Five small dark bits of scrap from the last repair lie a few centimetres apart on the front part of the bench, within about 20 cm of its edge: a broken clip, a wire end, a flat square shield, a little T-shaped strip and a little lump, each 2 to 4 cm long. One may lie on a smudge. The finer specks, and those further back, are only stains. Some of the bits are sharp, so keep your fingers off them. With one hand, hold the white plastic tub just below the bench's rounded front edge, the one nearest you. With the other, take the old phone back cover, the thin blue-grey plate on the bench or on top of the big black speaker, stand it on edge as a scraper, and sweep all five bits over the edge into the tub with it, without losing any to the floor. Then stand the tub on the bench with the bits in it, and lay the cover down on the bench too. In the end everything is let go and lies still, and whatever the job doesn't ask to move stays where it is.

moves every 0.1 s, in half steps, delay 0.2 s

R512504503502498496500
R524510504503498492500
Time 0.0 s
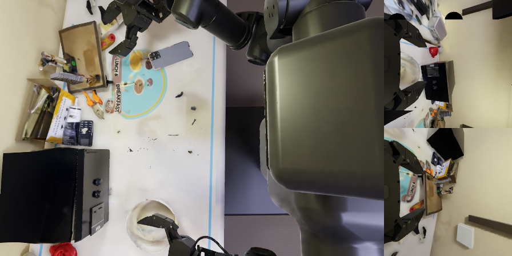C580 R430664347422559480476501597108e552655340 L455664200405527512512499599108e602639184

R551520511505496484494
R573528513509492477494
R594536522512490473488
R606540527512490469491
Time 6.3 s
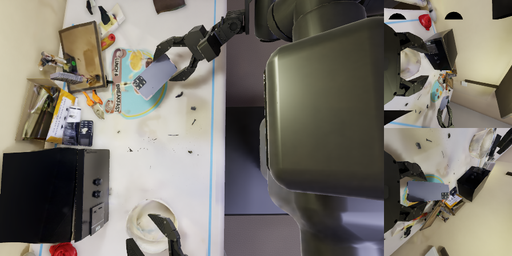C580 R473668320421553469440441554071e608619352 L465656215437537568571491570075e587628151

R468478370523448551490 L515482523499542492489
R466474370523450553490 L514482525499540492484
R464472370525450555490 L514484527499540492488
R469472384521454549490 L511494541502534494484
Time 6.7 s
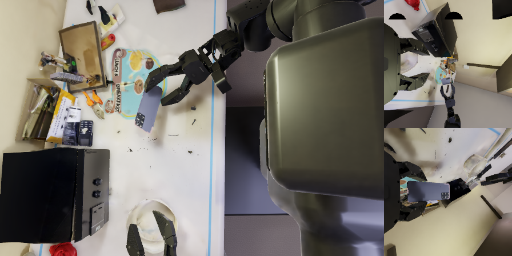C580 R467663295420531449454414521071e596625362 L469652221463540584588486545059e573624141

R469474398519460545490 L503504554500528496489
R477482429514472531490 L498518566500518496485
R485486453509480519490 L490524569500510498489
R494492476505490510490 L495522554502504498493
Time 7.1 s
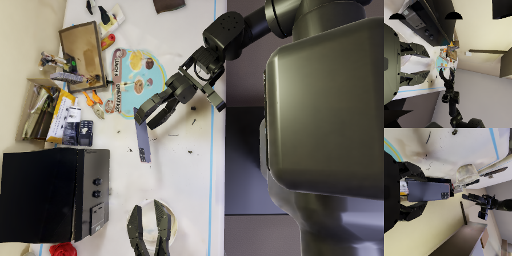C580 R461659275429516431480402497071e579635366 L470653233482540590595483527040e557622136

R497494488 L496516536
R502496494 L497508518
R502496496 L498504506
hold
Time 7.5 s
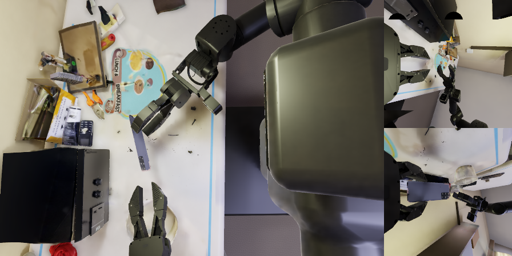C580 R461659273431515430483402495071e575636366 L469656239484540590595482525036e552624137

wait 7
L499504508
L497506516
L496516532500500500491
L493522547500500500491
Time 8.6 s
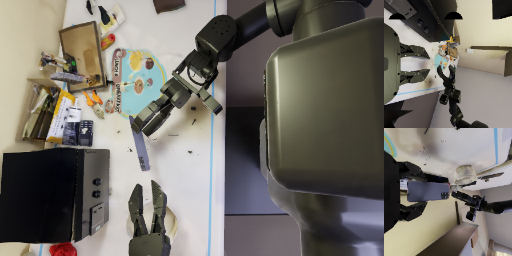C580 R461658272431515429483402495071e575636366 L468657241483540590595482526035e550627139

L493524555502502500486
L493522555502502500490
L495518540502500498493
L498510528
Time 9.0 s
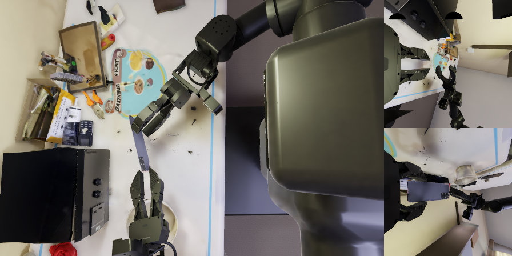C580 R461658272431515429483402495071e575636366 L467661250483540590595483525023e547632142

L499506512500500500478
L500502504500500500479
L500500500500500500486
hold
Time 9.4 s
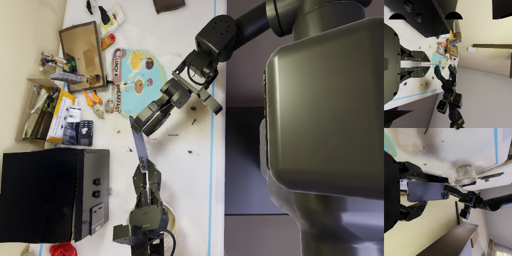C580 R461658272431515429483401495071e575636366 L467663254483540590595482525003e545636145

hold
hold
R500500500500500500514
R500500500500500500513
R500500500500500500510
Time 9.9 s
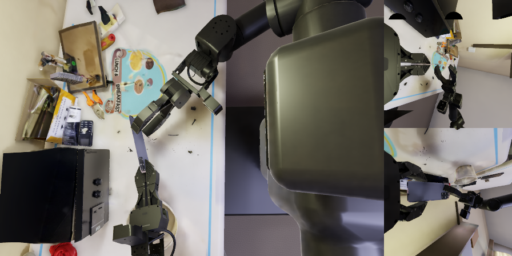C580 R461658272431515429483401495072e575636366 L467663253483540590595482525003e545636145

R500502500
R500502500
R498500502
hold
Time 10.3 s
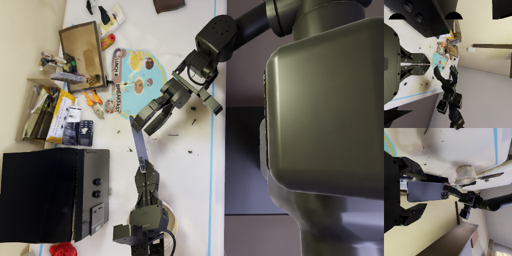C580 R461658272431515429483401495083e575636367 L467663253483540590595482525003e545636145

R507500510
R513500515
R524496525499498492500
R530490532501498484500
R524482529504496468492
R517478521505496454492
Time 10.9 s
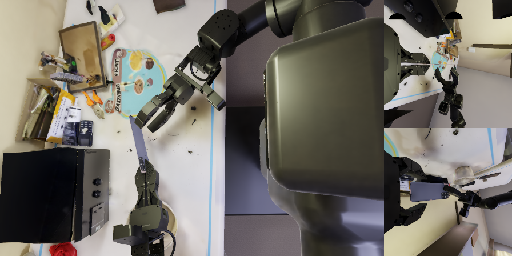C580 R466657277434522428474404495082e576631371 L467663253483540590595482525003e545636145

R501464508506494443486
R492462499508492435489
R484450493508490435484
R482448493506490435489
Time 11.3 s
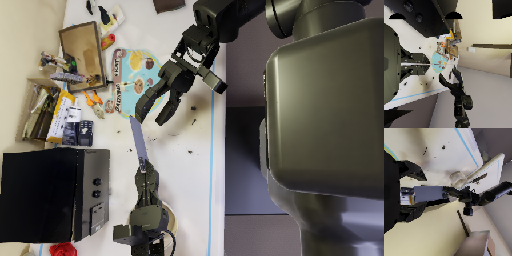C580 R467654279451548427438422490070e568627376 L467663254483540590595482525003e545636145

R481446491506490435484
R479448491508490435489
R469456492508492435484
R463462488506492435489
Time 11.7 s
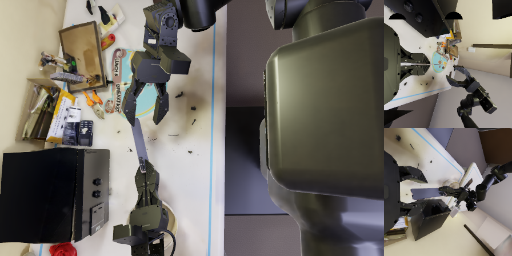C580 R466647278488569428409464481053e541628377 L467663254483540590595482525003e545636145

R461476486504494442486
R459488487505494448491
R469500490504496462494
R475502492500498476500e453466487
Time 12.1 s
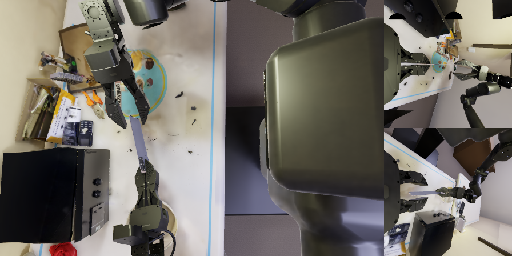C580 R460643276525569432404510475037e513624369 L467663254483540590595482525003e545636145

R492502495499500488500e478474503
R492502504
hold
hold
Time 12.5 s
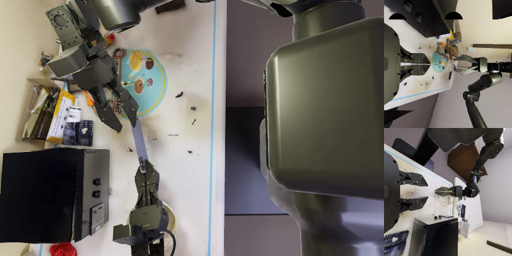C580 R458644275530567432405518475036e507621366 L467663254483540590595482525003e545636145

hold
R504506496
R505510490
R511522479500498500495
R516532469500498500495e500502498
R524542460500498498491e502506496
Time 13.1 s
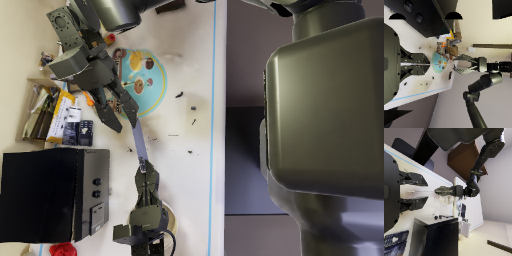C580 R458645274530567432405517475035e507622366 L467663254483540590595482525003e545636145

R526546460502498500493
R523542458500498500490
R524538462500498498493
R516526475500500498495
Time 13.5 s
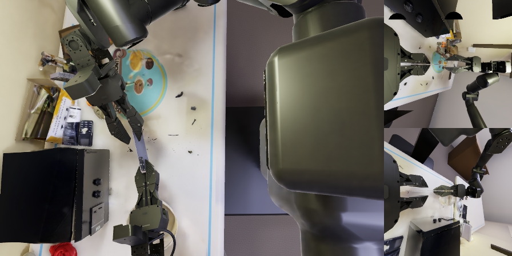C580 R462654266530567432405517475025e507624364 L467663254483540590595482525003e545636145

R513518481
R505508492500500500479
R506504496500500500480
R502500498500500500487
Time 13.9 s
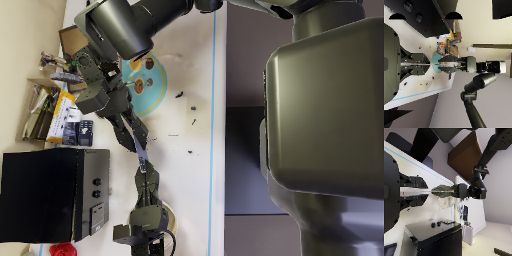C580 R464658262530567432405518475014e508626362 L467663254483540590595482525003e545636145

hold
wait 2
L500500500500500500523
L500500500500500500523
L500500500500500500519
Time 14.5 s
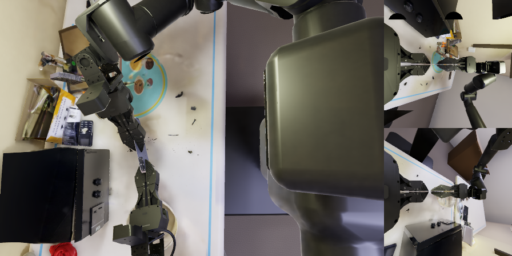C580 R464658262530567432405518475002e508626362 L467663253483539590595482525011e545636145

L500500500500500500508
hold
hold
hold
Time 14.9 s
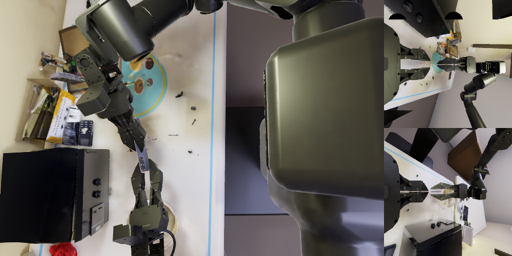C580 R464658262530567432405518475002e508627362 L467663253483539590595482525024e546635145

hold
L501498490
L503498482
L507498459500500500508
L510496443500500500508
L519504425494498502512
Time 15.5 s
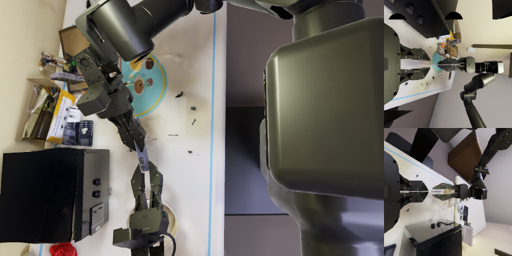C580 R464658262530567432405518475002e508627362 L468662249484539591595482525028e549631142

L531508416492496506508
L547518415489492511506
L557528414485490513500
L563532418487492511500
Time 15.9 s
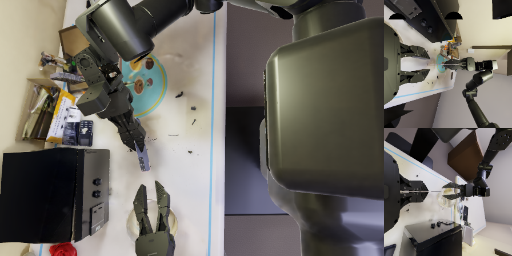C580 R464658262530567432405518475002e508627362 L474663232477543588595491529037e562622137

L559532418489492509500
L545530427492494504500
L536524438496496502500
L521520455
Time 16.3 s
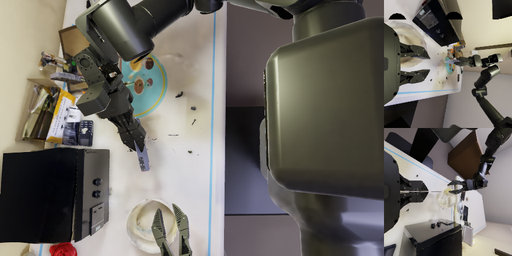C580 R464658262530567432405518475002e508627362 L484668219472546584594499533038e577617138

L512514469
L505506486
L501504492
L502502496
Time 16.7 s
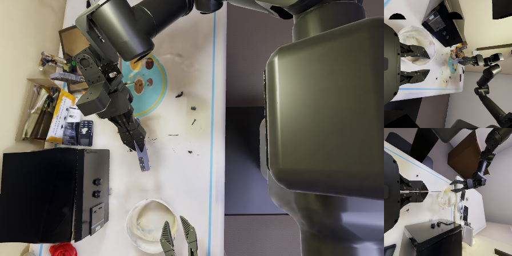C580 R464658262530567432405518475002e508627362 L487670213470547583594499534038e583616140

L500502496
L500504498
hold
hold
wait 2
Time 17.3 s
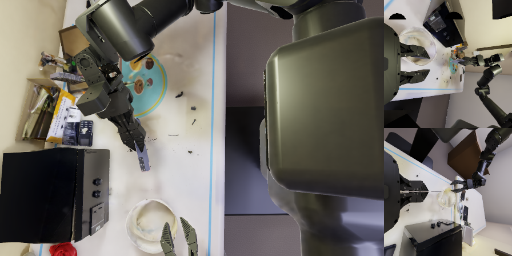C580 R464658262530567432405518475002e508627362 L487671212470547583594499534038e583616140

L502506500
L504510500
L504520502
L502530504
L499536514500500500495
L497536522500500500495
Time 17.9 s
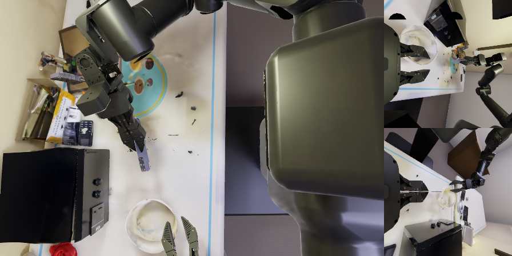C580 R464658262530567432405518475002e508627362 L487674213470547583594500534038e582617140

L494530526500500500491
L492528525500500500493
L493518518500500500495
L497512512
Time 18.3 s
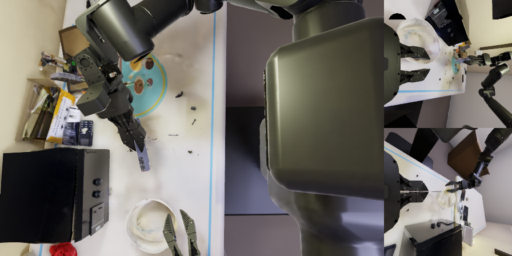C580 R464658262530567432405518475002e508627362 L486681217470547583594500534030e580620141

L498506506500500500471
L500504502500500500471
L500502500500500500480
L500502500500500500484
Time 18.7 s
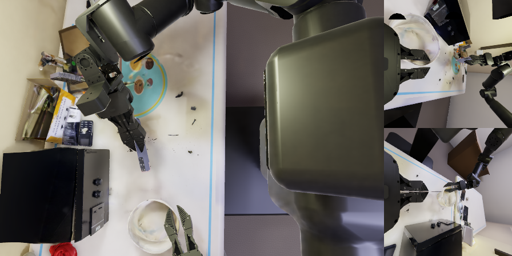C580 R464658262530567432405518475002e508627362 L486682219470547583594500534016e578621141

L500502500500500500484
L500502500500500500484
L504494498
L506486498
L520474503
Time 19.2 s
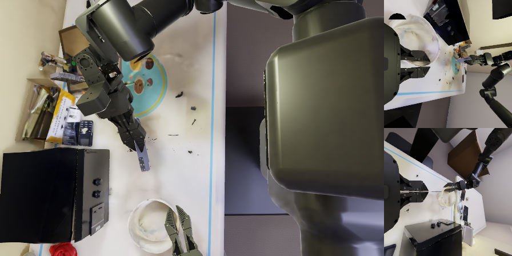C580 R464658262530567432405518475002e508627362 L486682219470547583594500534016e579621141

L535462510
L563466518
L586472523500504500490
L608482531
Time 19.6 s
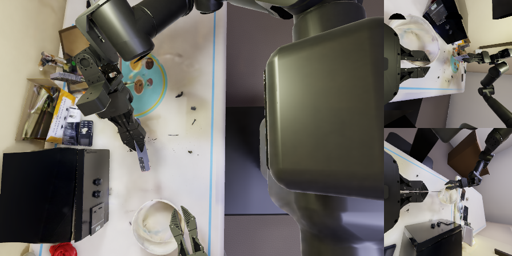C580 R464658262530567432405518475002e508627362 L493677220470547583594500534017e586616143

L620490534
R503504508500502502499 L627494536502502498490
R505508514500506502499 L625494536
R508514532500514504499 L625496538502504498490
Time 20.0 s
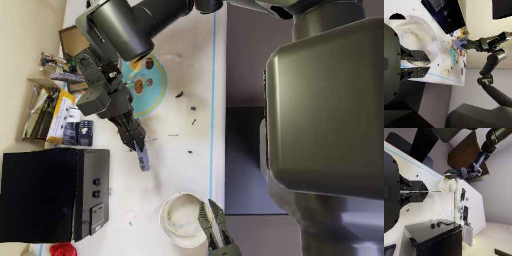C580 R464658262530567432405518475002e509627363 L516675226472548583595501532016e602605150

R511520545500520504499 L627496538
R516530561500526506499 L625494536
R518534569500530506499 L626498534502502498490
R523536573502530506499 L619504537504502494490
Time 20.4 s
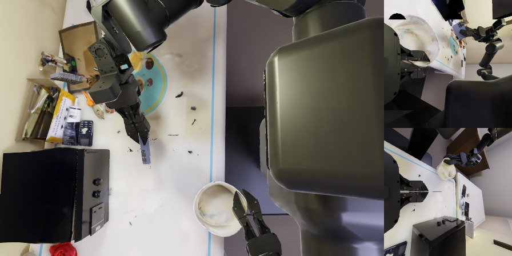C580 R465661270518568429402513488002e520627371 L541675233474547584596501529016e613593159

R523536573502530506499 L611510539503500488490
R525536573502530506499 L581532549508500473490
R527538574502530506499 L558550554512500463490
R527538572500530506499e620478520 L524572567517500451490
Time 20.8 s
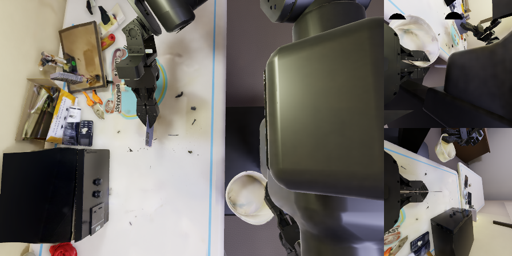C580 R469668286495568427401507513002e543623381 L564680243481548586595487528016e617591165

R529540574500532504499e624490502 L505586574520500441490
R526540570500532504499 L485576581519500449490
R524540569502530504499 L479560585515500457490
R521542555500524504499 L472532592510498471490
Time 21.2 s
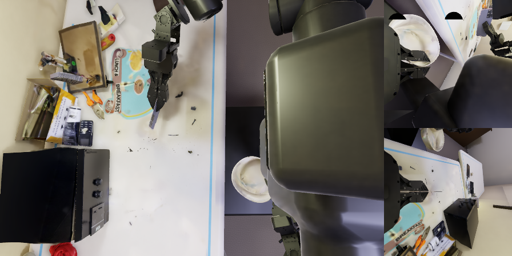C580 R473675300477568430406502533002e564620383 L566696257499542591582449525016e614607168

R517542543500518502499 L466514594507498484490
R510544527500512500499 L464498598507498492490
R503540516500506500499 L460494599506498494490
R502530506 L462490599506498494490
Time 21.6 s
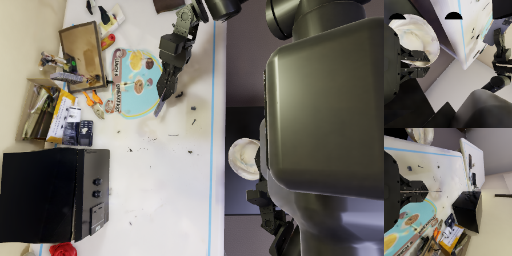C580 R475682306468567433410500543002e576620380 L562701273503538592575438524016e612622175

R502522504 L460490599506496494490
R498510502 L466492588506496494490
R498504502 L473494578504498496490e467548524
L479496553e468538502
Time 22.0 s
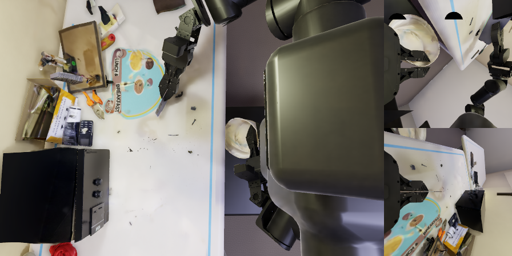C580 R476686307468567433410500543002e577620379 L555700291503536593571433523016e608632184

L488494535502502498490
L495496516
L496496506
hold
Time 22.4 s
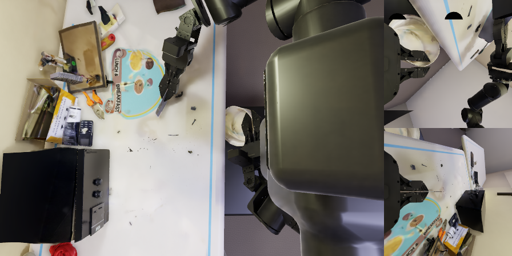C580 R476686307468567433410500543002e577621379 L552700299504535594569432523016e605637187

hold
L498498502
L498498502
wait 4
Re511520481
Re522540463
R498498496e525550450
R498496496e523550444
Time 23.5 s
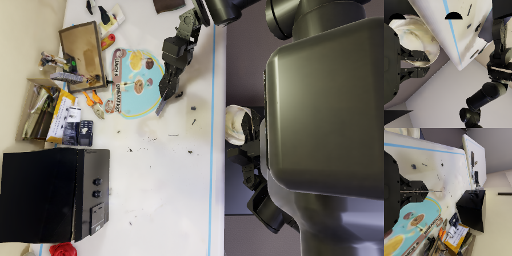C580 R476687308468568434410500543002e579624375 L552700299503535594569432523016e605638188

Re521546447
hold
hold
hold
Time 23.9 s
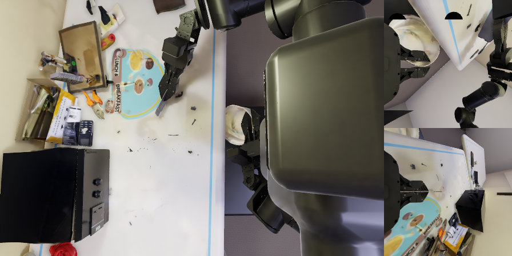C580 R476686307467567433410500544002e582630370 L552700299503535594569432523016e605638188

hold
hold
hold
hold
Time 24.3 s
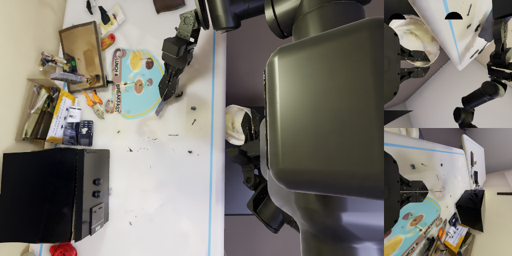C580 R476686307468567433410500544002e582631368 L552700299503535594569432523016e605638188

hold
hold
hold
R500506500 L498498498500500504490
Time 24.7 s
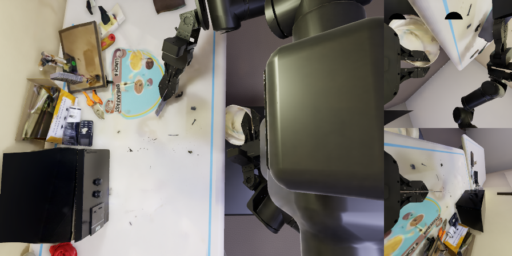C580 R476686307468567433410500544002e582632367 L552699299503535594569432523016e605637187

R500510500502502500499 L496496498498500506490
R502514500
R504514500 Le486506475
R502514500 Le482510471
R502516500
